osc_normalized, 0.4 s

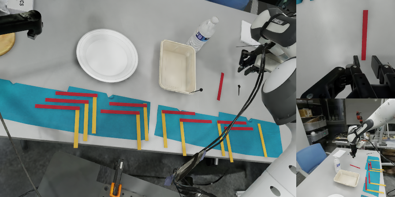R 701 -225 130, -2 -1 -100, 0 100 -1, 27. Camera 53 246 865, 45 -17 -88, 27 -91 31

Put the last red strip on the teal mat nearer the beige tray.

[0.000, -0.001, -0.001, 0.000, 0.000, 0.000, 0.41]
